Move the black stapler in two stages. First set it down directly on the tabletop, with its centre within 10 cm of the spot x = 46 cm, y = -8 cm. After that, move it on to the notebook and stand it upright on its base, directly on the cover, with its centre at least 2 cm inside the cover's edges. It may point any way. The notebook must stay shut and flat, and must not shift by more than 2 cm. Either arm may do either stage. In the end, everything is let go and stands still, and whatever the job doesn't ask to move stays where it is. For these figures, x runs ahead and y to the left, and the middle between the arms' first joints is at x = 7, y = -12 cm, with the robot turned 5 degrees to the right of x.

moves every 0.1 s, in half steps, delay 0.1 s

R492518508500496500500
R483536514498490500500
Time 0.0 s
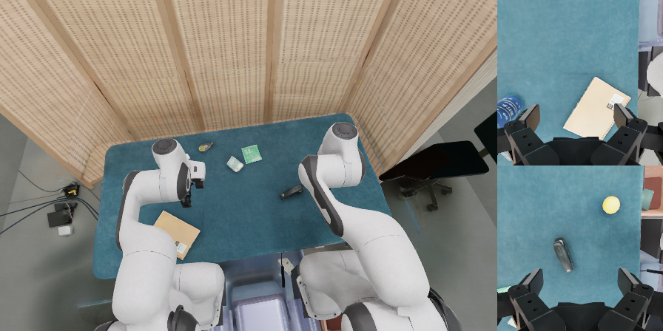C563 R565739358501600503509503400085e573657238 L440745343501600495507495400085e449656229

R464580530498484500500
R444622543496478501500
R429662550492472502500
R421684552490470502500
R425694549488470503500
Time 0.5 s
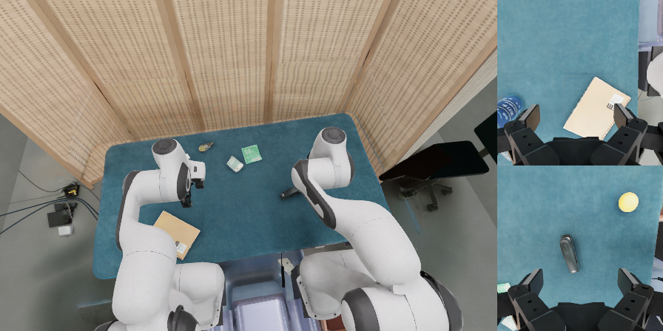C563 R560752365501600506518505402085e573653248 L440745343501600495507495400085e449656229

R432696545488470503500
R445688537488472503500
R455680528490474502500
R467648517492482502500
R476618513494486501500
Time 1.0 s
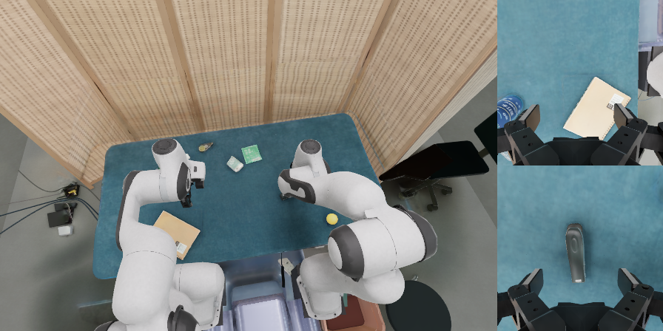C563 R551784371501600502535502406085e569649279 L440745343501600495507495400085e449656229

R482572510496492501500
R486536509498494502500
R488514509
R489504506
R491504504
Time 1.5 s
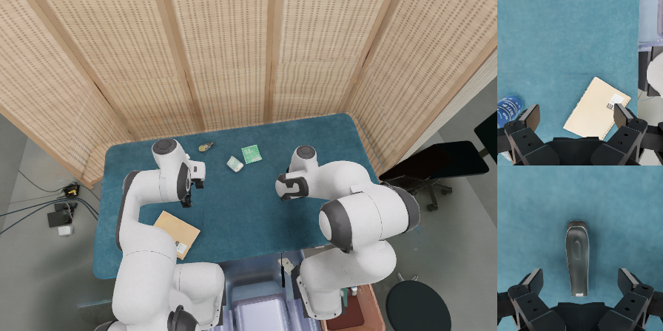C563 R549795373501600500538500407085e566651293 L440745343501600495507495400085e449656229

R490504502
R492506500
R492506500
R496506501
R498506500
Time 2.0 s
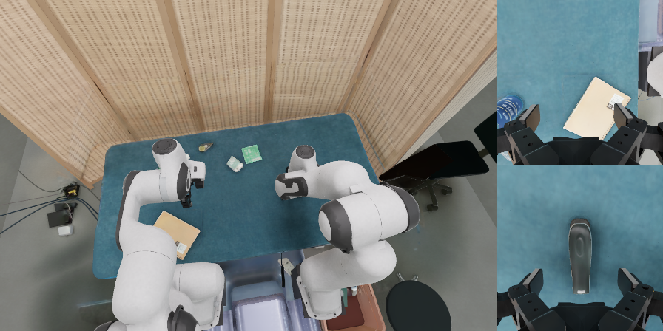C563 R548795373500600501539501408085e566651293 L440745343501600495507495400085e449656229

R502506502
R502504502
hold
hold
hold
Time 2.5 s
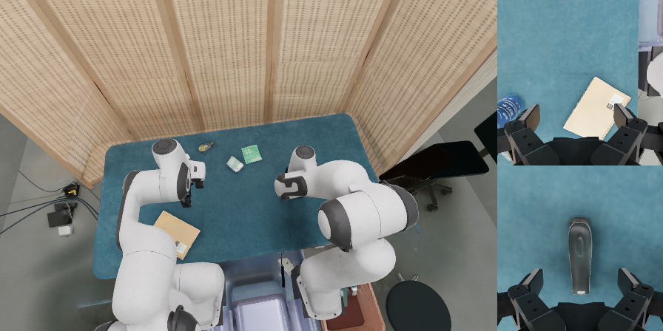C563 R548796373500600500539500408085e566651294 L440745343501600495507495400085e449656229

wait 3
R504512499
R509524502500498498500
R511542502500496498500
R511558504
R509558502
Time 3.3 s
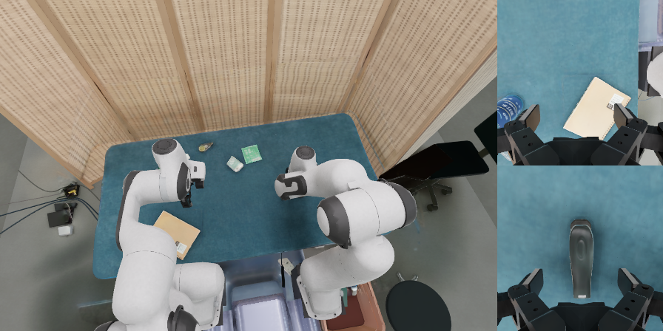C563 R549799373499600501539501408085e566652297 L440745343501600495507495400085e449656229

R507554503
R505534503
R505518505
R503504505
R503498505
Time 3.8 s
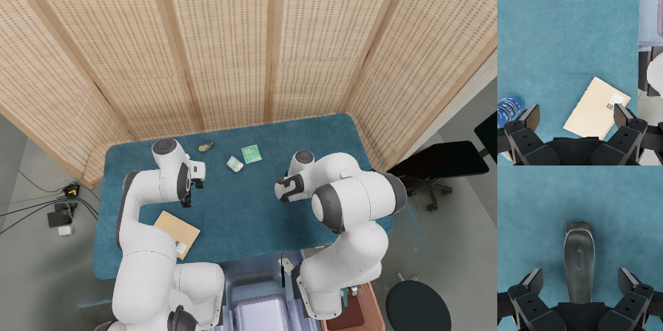C563 R549807373500600499539500408085e564654305 L440745343501600495507495400085e449656229

R505496503502496500460
R505496503500496500460
R504496501500496500460
R504496501500498498460
R504498499500500498460
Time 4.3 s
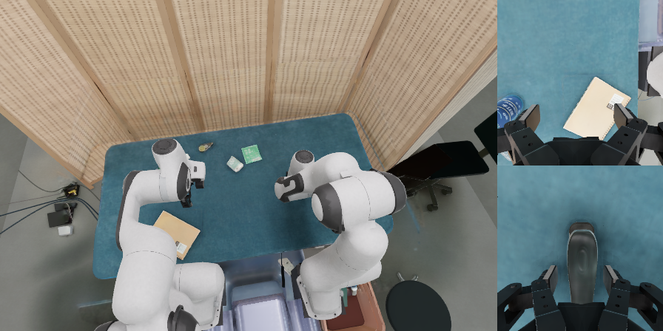C563 R549807374499600500541500409049e564655305 L440745343501600495507495400085e449656229

R506498499500500498460
R504498499500502500468
R503498497500502500471
R500498498500502500471
R497498497500500500471
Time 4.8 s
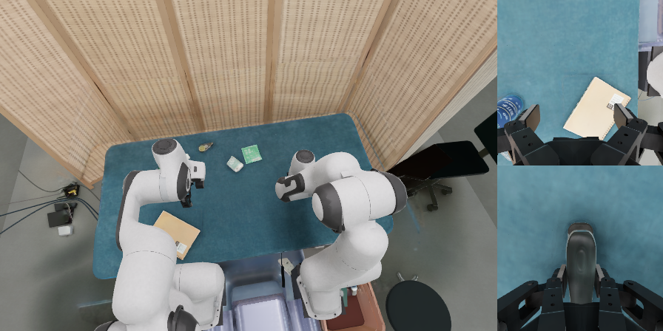C563 R550806374500600500541500409030e564655305 L440745343501600495507495400085e449656229

R495498497
R495498497
R497498497
hold
hold
hold
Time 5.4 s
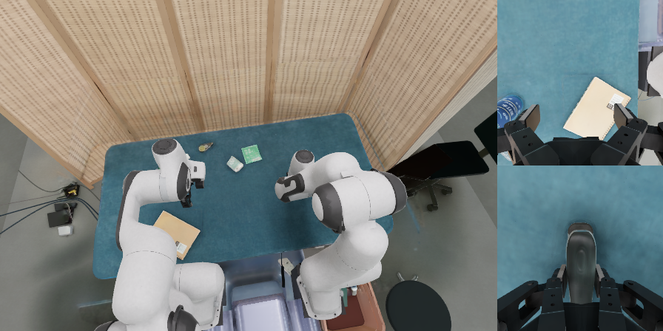C563 R550806374500600500542500409030e564655305 L440745343501600495507495400085e449656229

hold
hold
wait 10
R496478501
R494458501
R456432495
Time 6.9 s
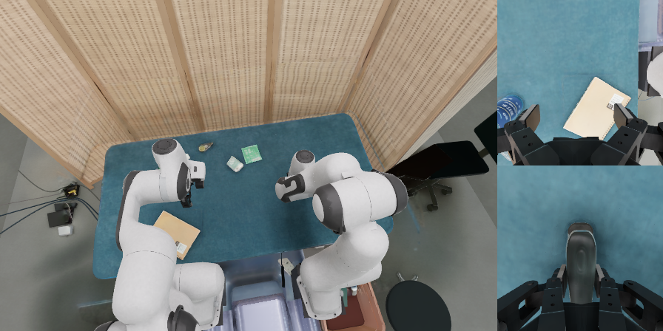C563 R550806373500600500541500409030e564654303 L440745343501600495507495400085e449656229

R420414491
R369428483
R336450478
R315478477
R307498478
